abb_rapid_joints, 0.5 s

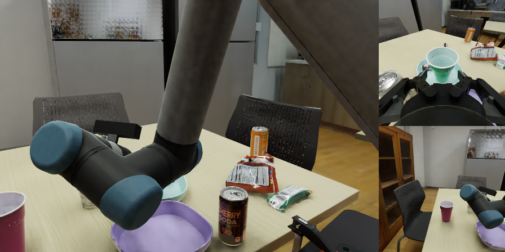R joints -164 -47 120 -183 -145 65, 547 83 95, 42 -74 -53, -87 -50 1, 85. Camera 17 401 389, 72 -63 -28, -66 -75 0
MoveAbsJ [-164.2,-47.1,119.7,-183.2,-145.2,64.9], vmax, fine, tool0;
g_MoveTo 84.9;

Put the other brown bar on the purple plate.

MoveAbsJ [-170.8,-67.9,120.0,-159.0,-129.0,63.9], vmax, fine, tool0;
g_MoveTo 53.0;
